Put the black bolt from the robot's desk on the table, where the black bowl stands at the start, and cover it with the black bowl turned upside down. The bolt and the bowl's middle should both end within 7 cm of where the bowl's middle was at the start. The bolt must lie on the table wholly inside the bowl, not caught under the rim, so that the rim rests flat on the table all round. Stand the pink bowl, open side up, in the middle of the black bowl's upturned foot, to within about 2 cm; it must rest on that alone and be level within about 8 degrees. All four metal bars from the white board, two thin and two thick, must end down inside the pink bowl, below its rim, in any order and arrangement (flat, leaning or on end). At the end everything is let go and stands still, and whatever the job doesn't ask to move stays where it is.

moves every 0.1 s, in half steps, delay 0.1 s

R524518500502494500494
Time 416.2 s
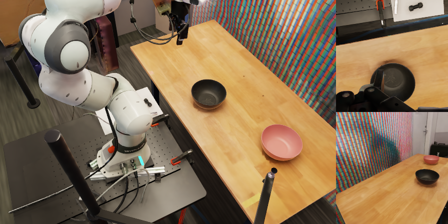C552 R509671474490599498469499595083e434609389

R547536498506486503494
R547536498504486503500
R560546494506482503493
R568550494506478503493
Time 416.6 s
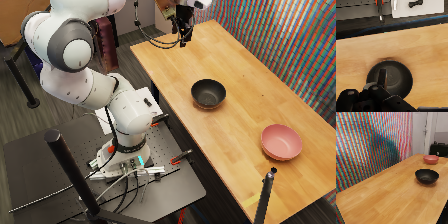C552 R514676475488599500464496593075e437607391

R579556491506474501494
R562544493504480501500
R564546493504478503491
R568548494506476501492
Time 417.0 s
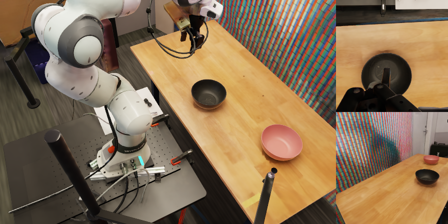C552 R523683474486599503455491589069e443605393

R579554491508472501493
R563544491504478501500
R565546491504478503492
R568550494506474501492
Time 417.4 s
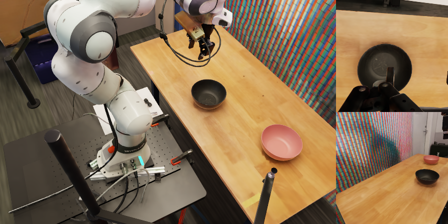C552 R531691474484599505445487583059e450603397

R578554493508470501494
R562542493504476501500
R566544493504476503492
R572546496506474501492
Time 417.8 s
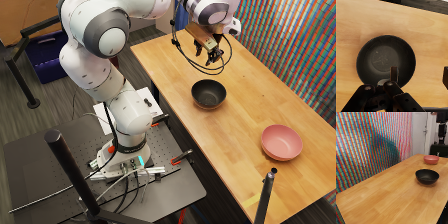C552 R539699473482598507436483575051e458601400

R584550498508470501494
R567538498506476501500
R569544500506476503493
R573548503508474503493
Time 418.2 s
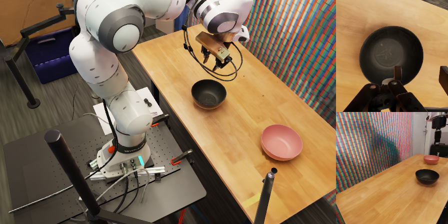C552 R548706472480598508428480566043e467601405

R581554502510472504495
R566542503508478503500
R566548503507478505500
R568550508509476506500
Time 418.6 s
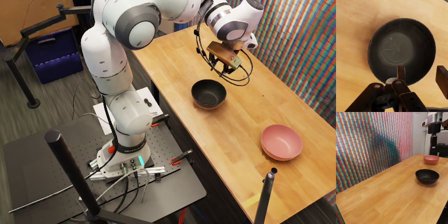C552 R556714471477597508420477556038e477602410

R573558511511474506500
R561544511510482504500
R557546510510484504500
R551542511510484504500
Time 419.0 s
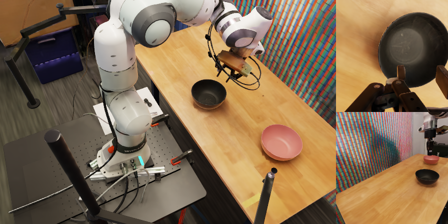C552 R563722471475596508415474547038e486604415

R547540512510484504500
R545536512510486504500
R539528511510490504500
R533524510508492501500
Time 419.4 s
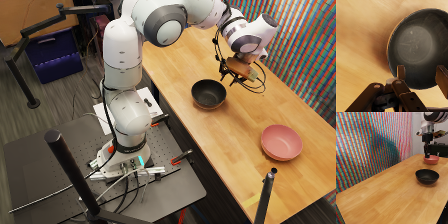C552 R568728472473596508413472540038e492606418

R527520509508494501500
R521516510508494501500
R517514509508496501500
R517514509506496501500
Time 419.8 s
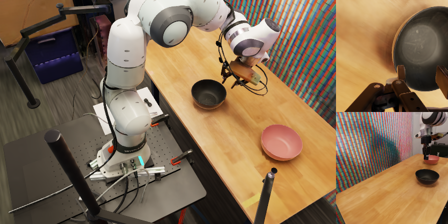C552 R570732472472596509412471536038e496608420

R517516509506496501500
R517512509506496501500
R515506509506498501500
R515500509
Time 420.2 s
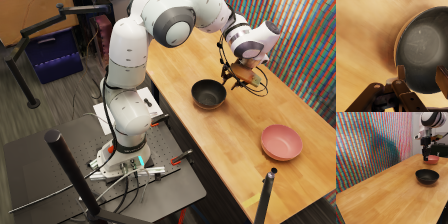C552 R570734472471595508411470534038e497609420

R515496509
R513496506
R513496506
R509498506
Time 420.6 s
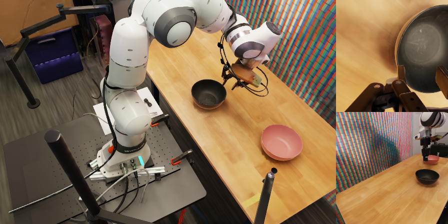C552 R571734472471595509411470534038e498609421

R506498503
hold
hold
hold
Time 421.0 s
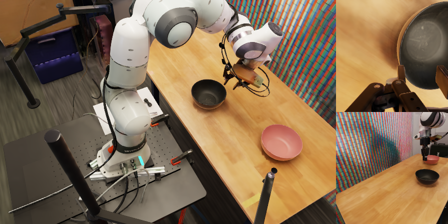C552 R572734473471595511411469534038e499609421

hold
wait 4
R500528498
R502558498
R502586498
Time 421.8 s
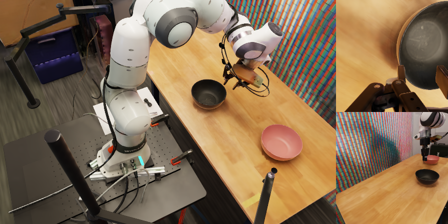C552 R572736473471595511411469534038e500610421

R500604498
R498600498
R489596502
R483592505
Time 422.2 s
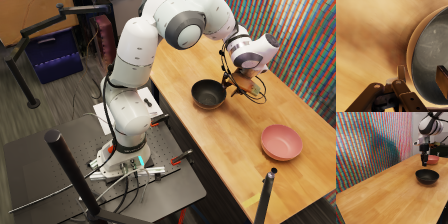C552 R572750473470595510412468534038e506614425

R479582506
R477574506
R481558503
R486544502
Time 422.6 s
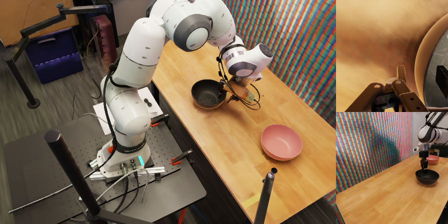C552 R569761474469595510412468534038e510618428

R492526499
R496512497
R497504495
R497502495
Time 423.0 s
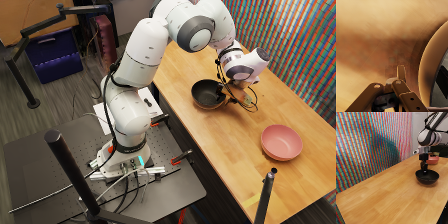C552 R568764475469595510412468534038e512620429

R497502495501500496461
R497502495501500496461
R497500495501498496465
R494498497500498498475
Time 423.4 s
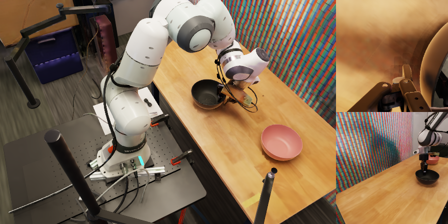C552 R568765474470595511411468534015e512620429

R494496499500500498485
R496494499500500498493
R498500500498500500493
R498502500498500500494
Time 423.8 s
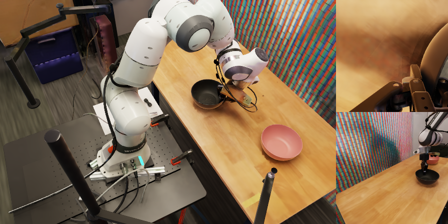C552 R568764474471595511411469534006e511619428

hold
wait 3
R500488498
R501472496
R503450496
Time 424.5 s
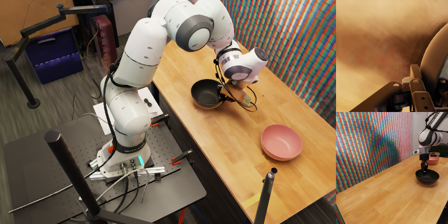C552 R568764475471595511411469533006e510618428

R503432494
R501438492
R500452490
R498470487
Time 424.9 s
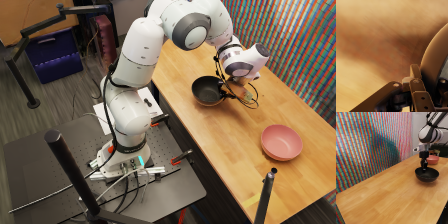C552 R568758476472595512411470533006e508616427

R496482487
R498488487
R498488489
R501486492
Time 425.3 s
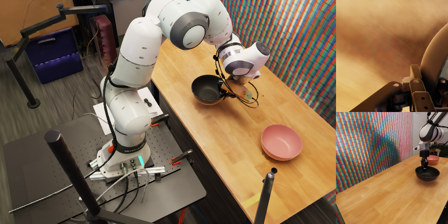C552 R568757475471595511411469533006e507615426

R503488496
R504492499
R504496501
R504500501
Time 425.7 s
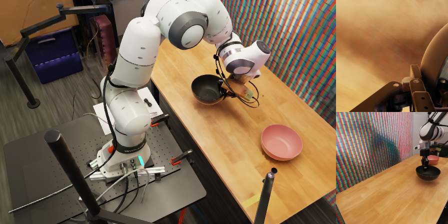C552 R568755474471595510411469534006e506615426

R504502503
R504502503
R504502503
R504504503
R502504500
R502504500
R502504500
R502504500
R502504500
R502504500
hold
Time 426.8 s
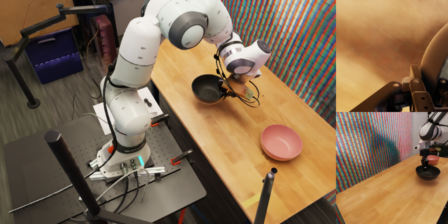C552 R568755474471595510411469534006e507615426

hold
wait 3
R478498523500492500494
R456498543500484500494
R454498543500484500494
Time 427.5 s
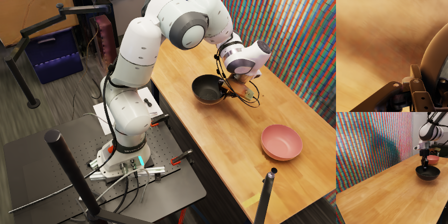C552 R567756475471595510410469532006e507615427

R442500553500480500494
R435500556500476498494
R427502558500472498494
R439502544500478498494
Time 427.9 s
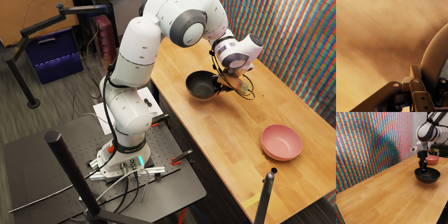C552 R559756485469595506408469522006e505615429

R438504544500478498494
R437506546500476498494
R432508551500472498494
R429514557500472498494
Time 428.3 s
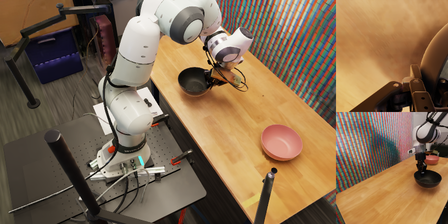C552 R551756493469595503406469511006e503615432

R434518553500474498494
R445520545502478498494
R466518533502484498494
R477520526503488496494
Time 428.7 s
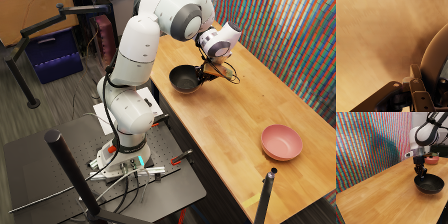C552 R541758500468595498405468500006e502616435

R484520524503488496494
R486520524503490496494
R486520524503490496494
R488518524505492497494
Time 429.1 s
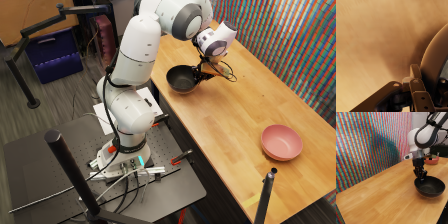C552 R538760502468595497405468496006e502617437

R493514519505494497494
R495516515505494497494
R496518513503496496494
R496522513503496496494
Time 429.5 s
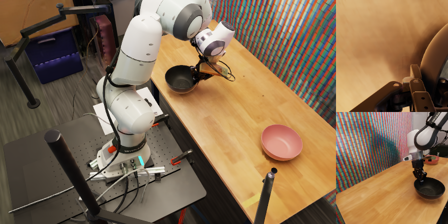C552 R537761503468595496405468495006e503618438

R496520513503496496494
R498516512
R500510510
R500506510
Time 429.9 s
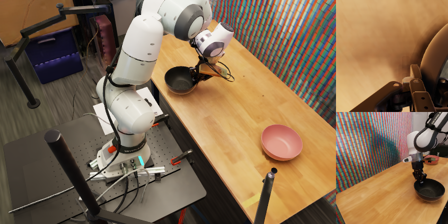C552 R537763503468595496406468494006e503619439

R500506510
R499504508
R497504504
hold
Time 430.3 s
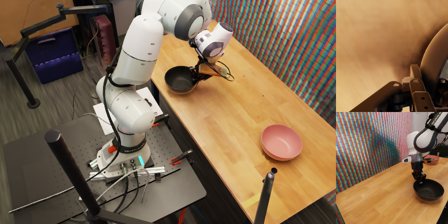C552 R537763505469595497405469493006e503619439

hold
R501500496
R501500496
R501500496
R501500496
R501500496
R499500496
hold
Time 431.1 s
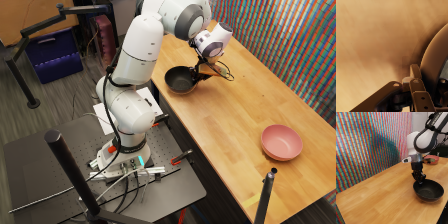C552 R537764505469595497405469493006e503619439

hold
hold
hold
hold
R500496500502500500526
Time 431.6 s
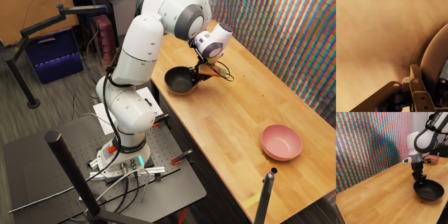C552 R537764505469595497405469493006e503619439

R500496500502500500526
R500496500500500500524
R498496500500502500515
R498498500500502500506
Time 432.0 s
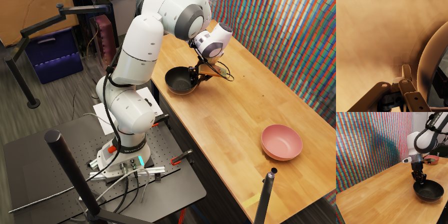C552 R537764505470595497405469492032e503619439

hold
hold
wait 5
R508474501
R516448503
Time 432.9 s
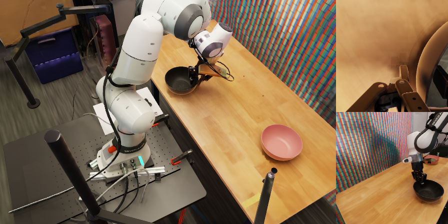C552 R537763504470595497405470493032e502618438

R528408503500498500500
R534378504496496499500
R523356508491490494500
R510348512488482490500
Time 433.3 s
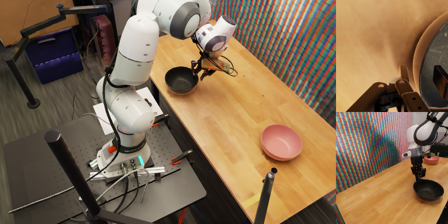C552 R541750506471596498405471492032e498614434

R476376510484480485505
R447408511482478485505
R429438510482480485500
R417468500482480485500
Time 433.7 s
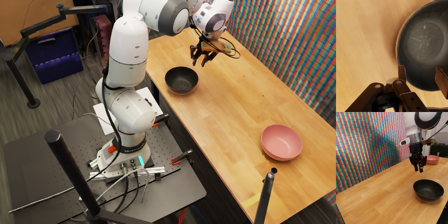C552 R536732509478597491404477485037e490609430

R413488489482480485500
R410498480483480483500
R411506474483480483505
R411510472483480481505
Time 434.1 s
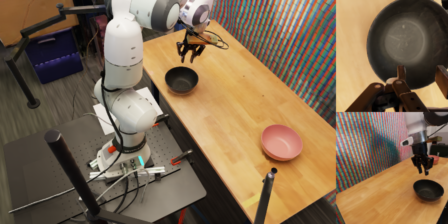C552 R521732508485597483405481477039e483606428

R415514473485480481500
R420518472485480479500
R422522470487480480500
R424526470487480480500
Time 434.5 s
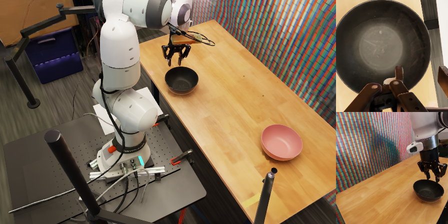C552 R507734504494596474406486470042e477605427

R426528469489480480500
R427528467489480480500
R429530465489480480500
R431530464491480480500
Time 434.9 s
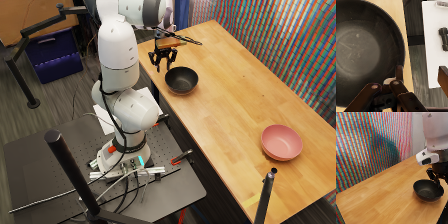C552 R493739499503595468408490462042e473604427

R434532462491480480500
R436530460491480480500
R458520474495484485500
R465518478496486487500
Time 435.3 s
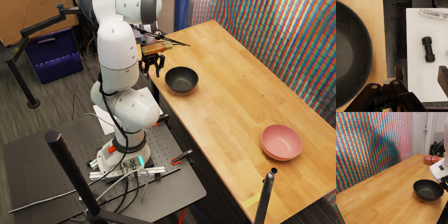C552 R482745492512592463411494455042e470604427

R473516483498488487500
R473516483498488487500
R472516485498488489500
R477512490500488490500
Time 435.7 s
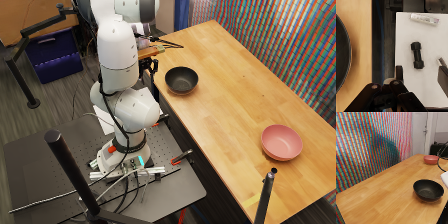C552 R477748488517591461412496452042e469604427

R483510495499490492500
R488508498499492492500
R490508500499492494500
R491508503499492494500
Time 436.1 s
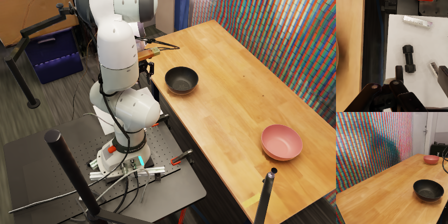C552 R474749485520590461413497450042e468604427

R489508502501492494500
R489510502501492494500
R491508505501494494500
R495506507501494496500
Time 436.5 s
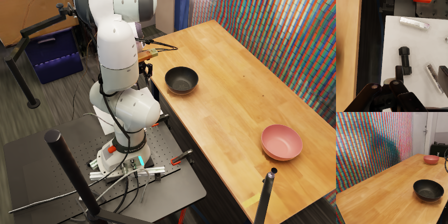C552 R473750483522589461414498449042e467604427

R498502512501494496500
R500502514501494496500
R500502514501494496500
R500502514501496496500
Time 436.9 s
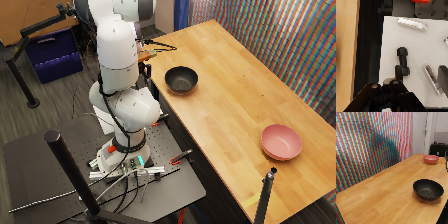C552 R473750483523589461415499448042e467604427

R498502514
R498502514
R498502512
R499500508
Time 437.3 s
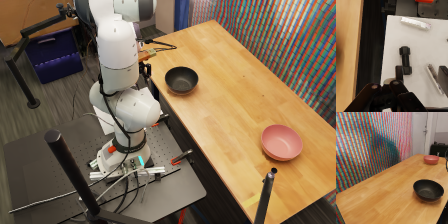C552 R472750484524589462415500447042e467604428

hold
hold
hold
R503498496
